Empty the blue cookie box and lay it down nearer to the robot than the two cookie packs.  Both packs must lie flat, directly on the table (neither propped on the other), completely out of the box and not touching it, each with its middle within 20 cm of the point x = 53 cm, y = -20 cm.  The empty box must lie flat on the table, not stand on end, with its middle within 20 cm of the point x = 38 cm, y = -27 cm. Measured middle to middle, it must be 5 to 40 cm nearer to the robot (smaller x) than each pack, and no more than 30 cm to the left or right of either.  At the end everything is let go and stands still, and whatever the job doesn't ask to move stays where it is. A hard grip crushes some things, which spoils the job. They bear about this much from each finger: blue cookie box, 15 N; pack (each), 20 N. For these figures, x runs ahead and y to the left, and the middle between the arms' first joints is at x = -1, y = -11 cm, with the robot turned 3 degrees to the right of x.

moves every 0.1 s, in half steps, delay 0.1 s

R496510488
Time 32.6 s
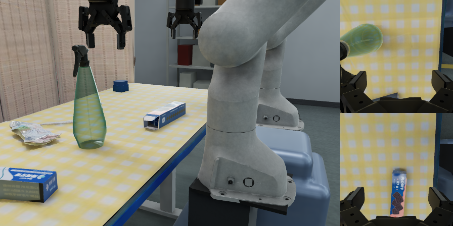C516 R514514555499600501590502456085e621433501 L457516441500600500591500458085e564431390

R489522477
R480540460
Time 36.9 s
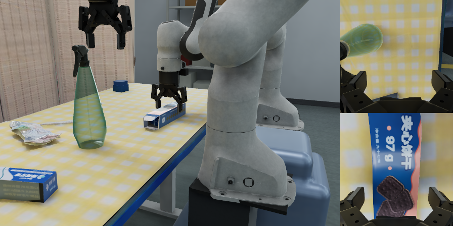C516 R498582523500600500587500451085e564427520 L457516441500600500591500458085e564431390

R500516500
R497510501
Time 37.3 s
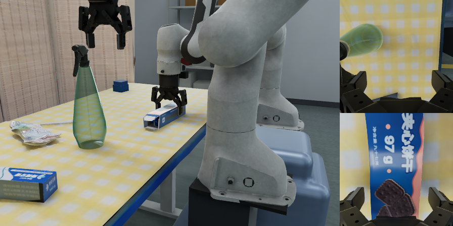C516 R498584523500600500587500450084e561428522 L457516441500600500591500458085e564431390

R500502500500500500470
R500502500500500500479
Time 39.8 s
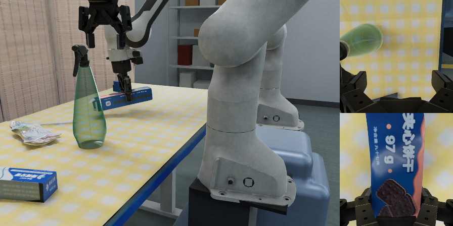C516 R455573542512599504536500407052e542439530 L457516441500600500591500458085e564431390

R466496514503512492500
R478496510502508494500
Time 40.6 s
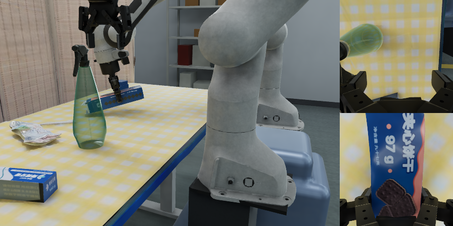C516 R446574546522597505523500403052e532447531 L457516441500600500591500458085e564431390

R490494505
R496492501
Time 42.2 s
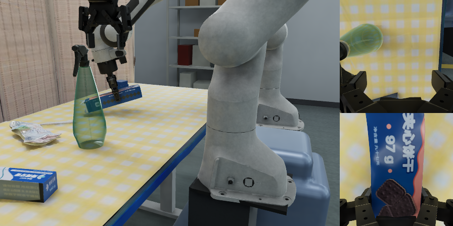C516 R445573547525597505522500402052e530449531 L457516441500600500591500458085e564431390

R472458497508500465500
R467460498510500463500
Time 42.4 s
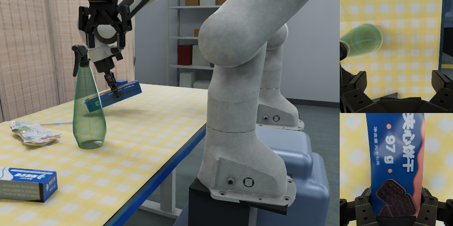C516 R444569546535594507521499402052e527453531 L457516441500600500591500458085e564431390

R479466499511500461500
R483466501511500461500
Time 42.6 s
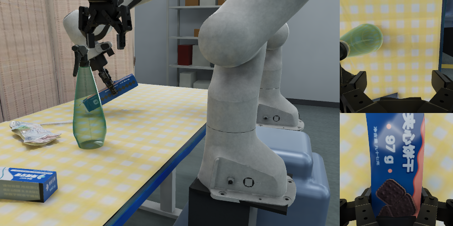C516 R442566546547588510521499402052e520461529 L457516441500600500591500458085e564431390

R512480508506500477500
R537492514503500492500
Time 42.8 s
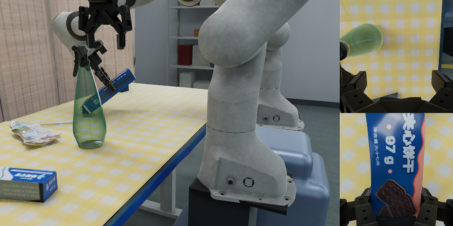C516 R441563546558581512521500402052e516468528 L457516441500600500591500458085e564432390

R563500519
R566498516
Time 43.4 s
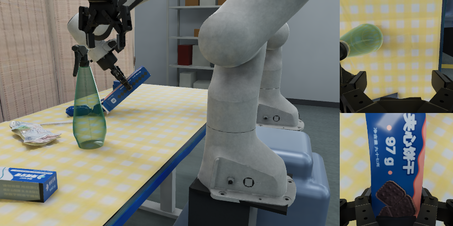C516 R457562549559580512521499402052e524455529 L457516441500600500591500458085e564432390

R570502517
R570504517
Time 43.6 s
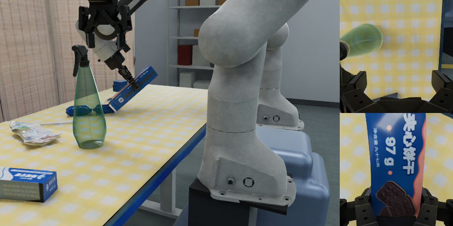C516 R466562551559580512521499402052e530449529 L457516441500600500591500458085e564432390

R544502513
R544502513
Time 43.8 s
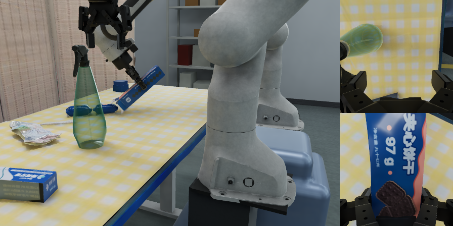C516 R472562553559580512521499402052e533445529 L457516441500600500591500458085e564432390

R553502513
R556504514
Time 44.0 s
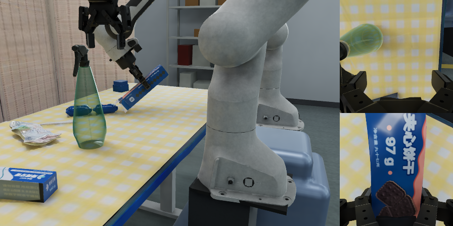C516 R477562554559580512521499402052e537442529 L457516441500600500591500458085e564432390

R554504514500500506500
R556506514499500510500
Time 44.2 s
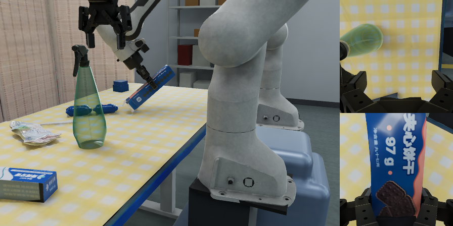C516 R483562555559580512521499402052e541439529 L457516441500600500591500458085e564432390

R565508515498500512500
R564514517498498520500
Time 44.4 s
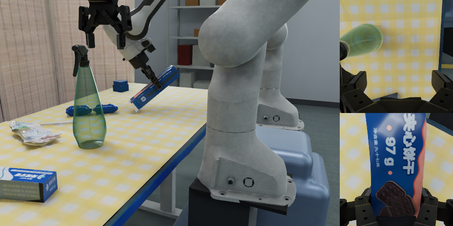C516 R490562557556582511521499402052e546436528 L457516441500600500591500458085e564432390

R560518516496498524500
R561522512496500524500
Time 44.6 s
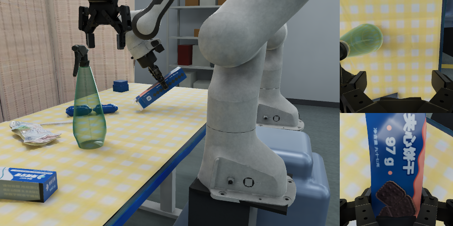C516 R495563558550586510521500402052e553432528 L457516441500600500591500458085e564432390

R559528513494500530500
R549534512492498537500
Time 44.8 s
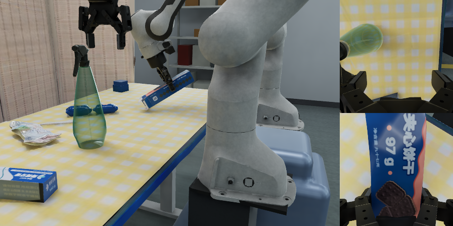C516 R502566560542590509521500402052e561429527 L457516441500600500591500458085e564432390

R547546509491500541500
R540546507492500537500
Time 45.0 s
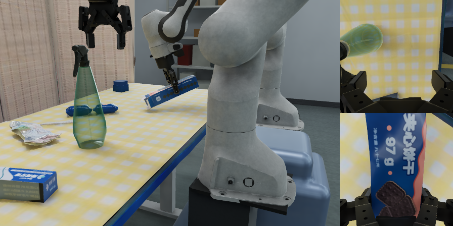C516 R507569561529596506521500402052e568427526 L457516441500600500591500458085e564432390

R516532503495500522500
R506526500497500516500
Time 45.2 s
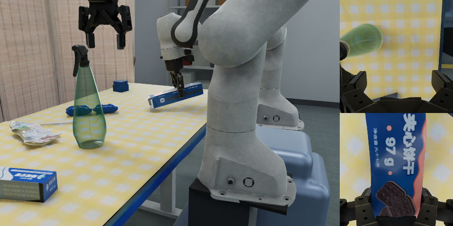C516 R511574561517598503521500402052e572426526 L457516441500600500591500458085e564432390

R497526501497500516500
R506534502497500516500
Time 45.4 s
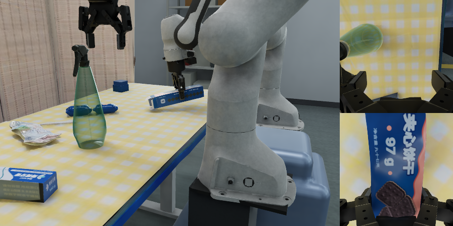C516 R511576561512599503521500402052e571426527 L457516441500600500591500458085e564432390

R509530503496500511500
R499518504499500510500
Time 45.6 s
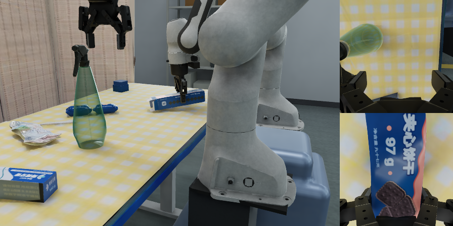C516 R512579561507600501521500402052e570426528 L457516441500600500591500458085e564432390

R497512501499500508500
R502514501
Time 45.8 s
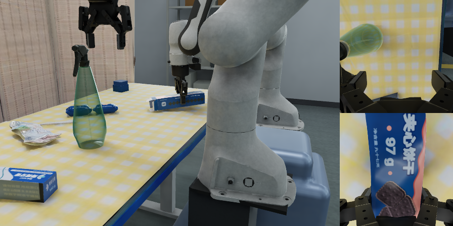C516 R512581562504600501521500402052e569427528 L457516441500600500591500458085e564432390

R499516502499500504500
R497518501
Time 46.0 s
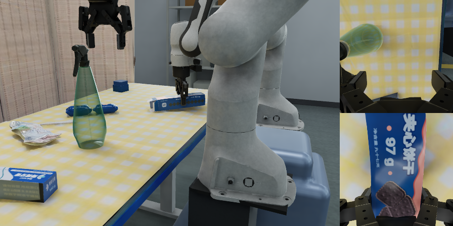C516 R512582561503600501521500402052e568427529 L457516441500600500591500458085e564432390

R497518501498500506500
R498510499
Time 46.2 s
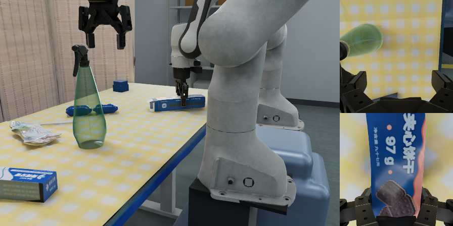C516 R512584562501600500521500402052e566428530 L457516441500600500591500458085e564432390

R499504502
hold
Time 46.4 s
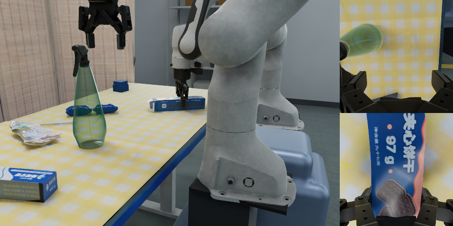C516 R512584562500600500521500402052e565428530 L457516441500600500591500458085e564432390

hold
R499500502501500498533
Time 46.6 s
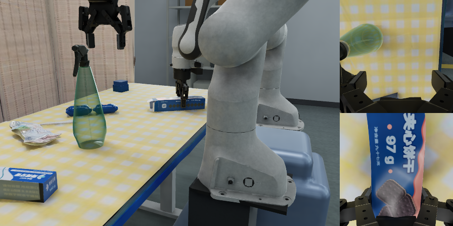C516 R512584562500600500521500402052e565428530 L457516441500600500591500458085e564432390

R499498502501500498533
R500476500500500500530
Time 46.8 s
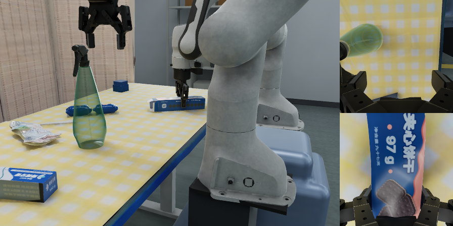C516 R512584562500600500521500402059e565428530 L457516441500600500591500458085e564432390

R500454500500500500522
R503416499500500500513
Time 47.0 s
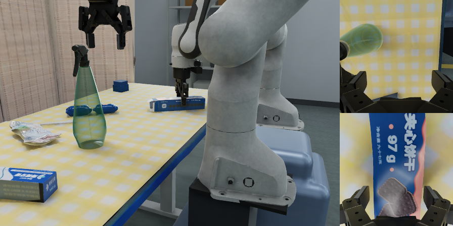C516 R512582562500600500521500402077e568427529 L457516441500600500591500458085e564432390

R503398499
R503392499
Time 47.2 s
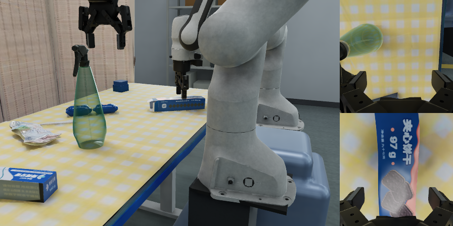C516 R512573562500600500521500402085e578425524 L457516441500600500591500458085e564432390

R503398497
R503424499
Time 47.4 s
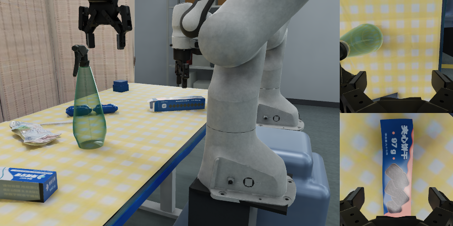C516 R512561562500600500521500402085e590424518 L457516441500600500591500458085e564432390

R500444500
R502478501
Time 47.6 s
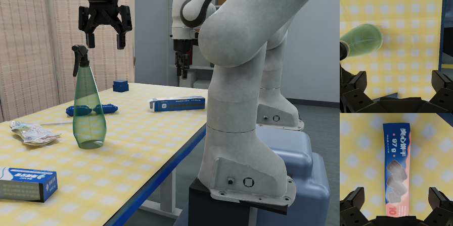C516 R512554562500600500521500402085e597424514 L457516441500600500591500458085e564432390

R500494500
hold
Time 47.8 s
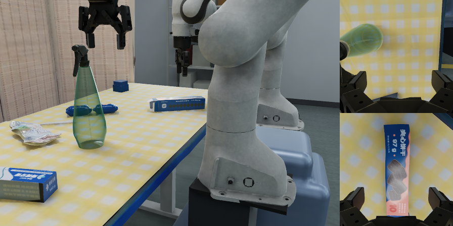C516 R512552562500600500521500402085e599425514 L457516441500600500591500458085e564432390

hold
hold
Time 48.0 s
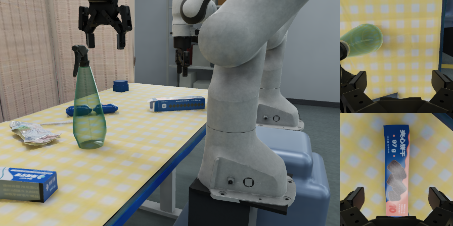C516 R512552562500600500521500402085e599425514 L457516441500600500591500458085e564432390

hold
hold
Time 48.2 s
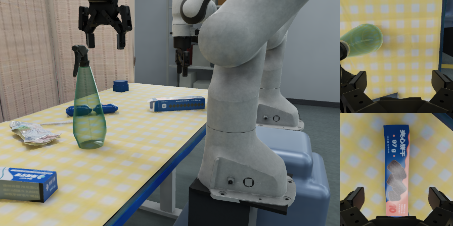C516 R512552562500600500521500402085e599425514 L457516441500600500591500458085e564432390

hold
hold
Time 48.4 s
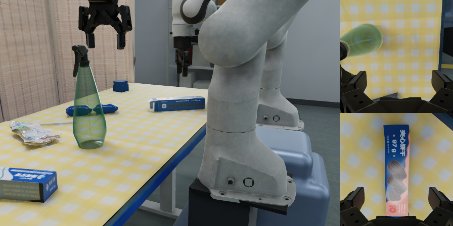C516 R512552562500600500521500402085e599425514 L457516441500600500591500458085e564432390

hold
hold
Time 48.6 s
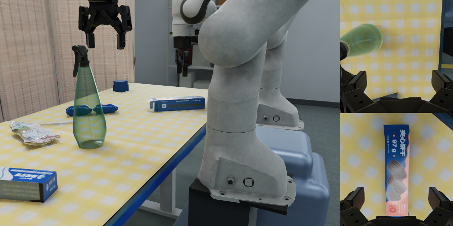C516 R512552562500600500521500402085e599425514 L457516441500600500591500458085e564432390

hold
hold
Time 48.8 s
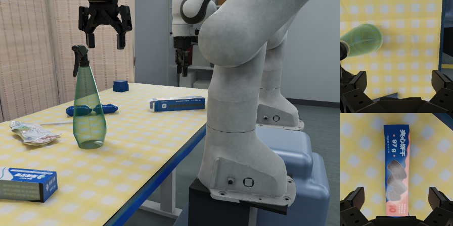C516 R512552562500600500521500402085e599425514 L457516441500600500591500458085e564432390

hold
hold
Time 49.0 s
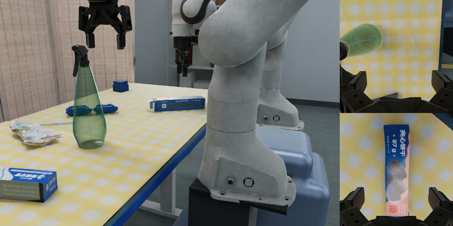C516 R512552562500600500521500402085e599425514 L457516441500600500591500458085e564432390

done
